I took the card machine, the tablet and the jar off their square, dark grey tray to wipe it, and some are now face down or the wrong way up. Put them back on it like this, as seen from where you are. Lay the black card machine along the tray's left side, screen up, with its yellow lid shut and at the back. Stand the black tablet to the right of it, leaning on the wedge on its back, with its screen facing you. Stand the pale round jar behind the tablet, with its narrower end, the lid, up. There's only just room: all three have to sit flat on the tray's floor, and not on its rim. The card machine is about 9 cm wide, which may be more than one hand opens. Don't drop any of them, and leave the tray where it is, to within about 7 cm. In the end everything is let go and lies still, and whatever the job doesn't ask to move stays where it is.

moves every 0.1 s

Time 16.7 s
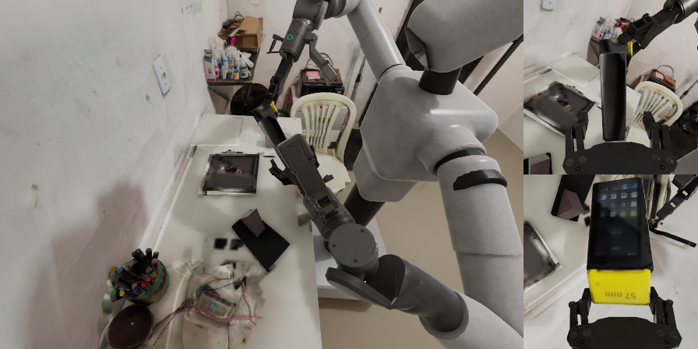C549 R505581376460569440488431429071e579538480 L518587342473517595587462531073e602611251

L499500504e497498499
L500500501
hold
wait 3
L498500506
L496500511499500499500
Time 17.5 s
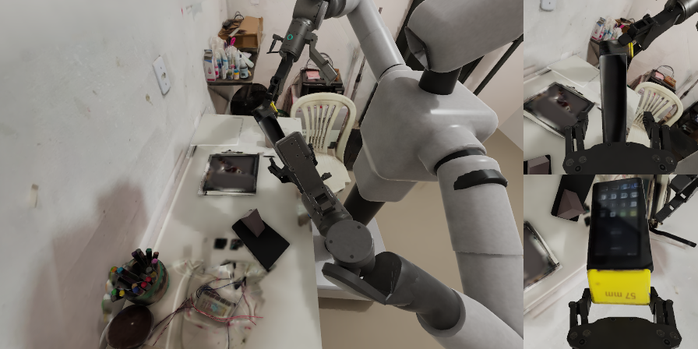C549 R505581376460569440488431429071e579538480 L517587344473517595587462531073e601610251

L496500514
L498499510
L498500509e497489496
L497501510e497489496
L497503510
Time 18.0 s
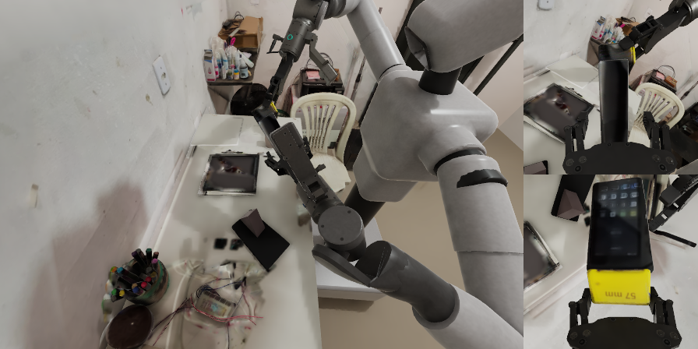C549 R505581376460569440488431429071e579538480 L515587349473517595587462532073e598606249

L498502509
L498501508
L499501508
L499501507
L499501507
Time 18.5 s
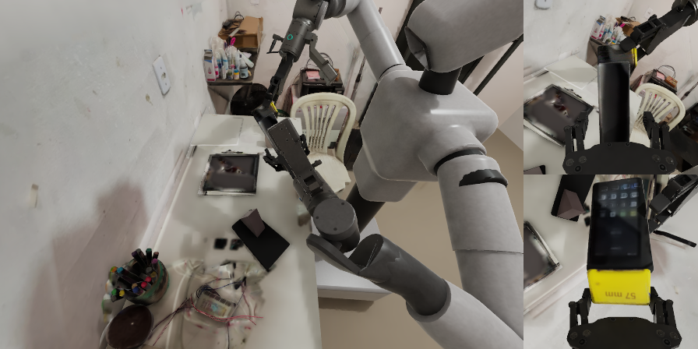C549 R505581376460569440488431429071e579538480 L514588353473518595587462532073e595605249

L498501506
L499500505
L499500504
L499500504
L499500504
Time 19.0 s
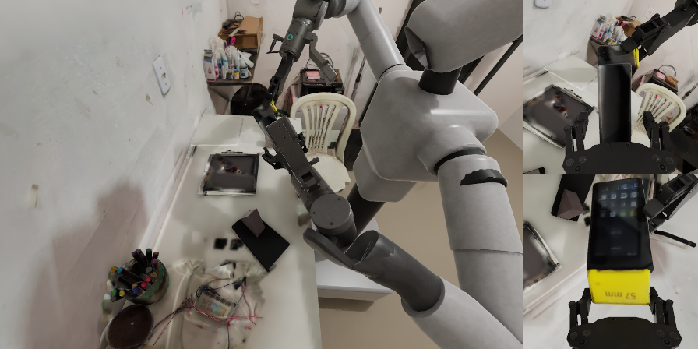C549 R505581376460569440488431429071e579538480 L514589355473518595587462532073e593605250

L499499504
L499499504
L500500504
L500500504
L499500504
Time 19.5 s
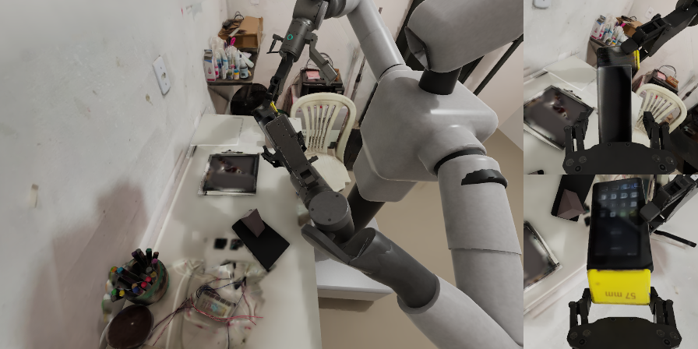C549 R505581376460569440488431429071e579538480 L513589357473518595587462532073e592605250

L499500504
L499500504
L499500503
L499500503
L499501504
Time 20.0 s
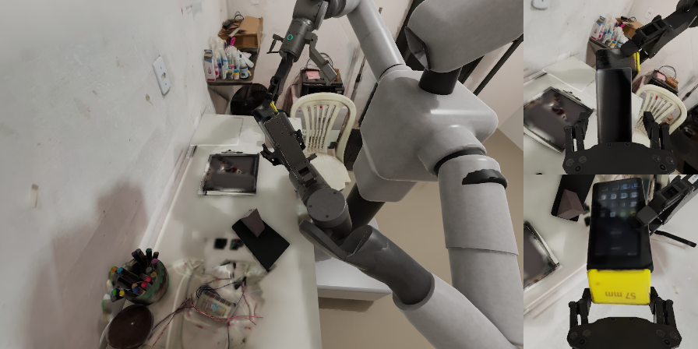C549 R505581376460569440488431429071e579538480 L513589358473518595587462532073e591606251

L500501503
L500501501500499500460
L500500500500499500460
L500500500500500500460
L501499501500501500460
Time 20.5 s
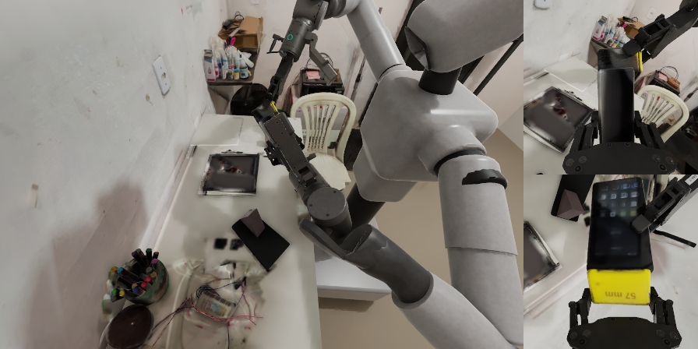C549 R505581376460569440488431429071e579538480 L512589359472518594587462533043e591607251

L501499501500501500460
L501499500500500500460
hold
hold
hold
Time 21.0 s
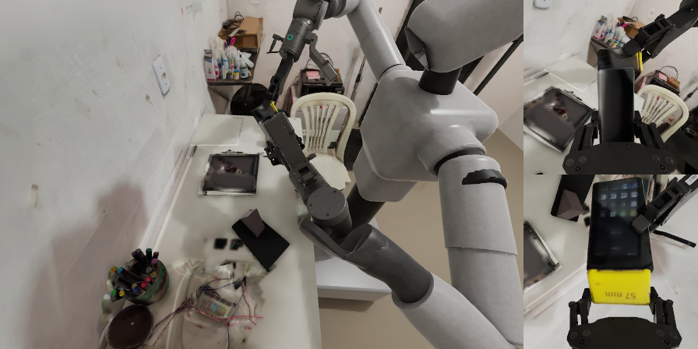C549 R505581376460569439488431429071e579538480 L513589359472518594587462533043e590607251

hold
R499501500500500500514
hold
hold
hold
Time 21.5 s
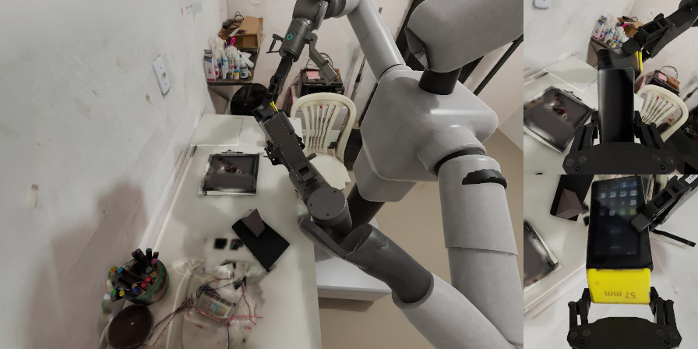C549 R505581376460569439489430429072e579538480 L513589359472518594587462533043e590607251

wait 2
R499496504
R498492508501500499500
R498488510
R498487509501499500500
R498487509
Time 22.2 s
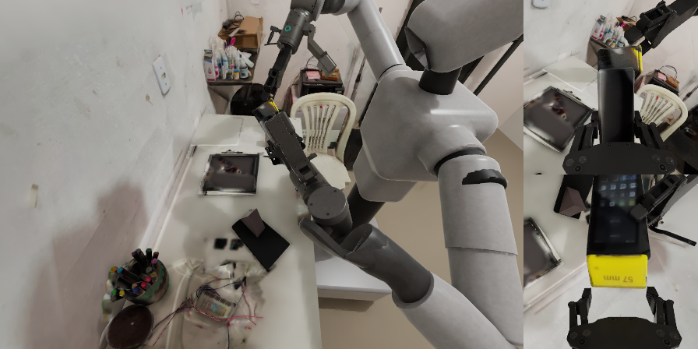C549 R504577380461570440488432428072e580538480 L513589359473518595587462532043e590607251

R497487510
R497487510
R498491507
R499490505503498499500
R501487504506497498500
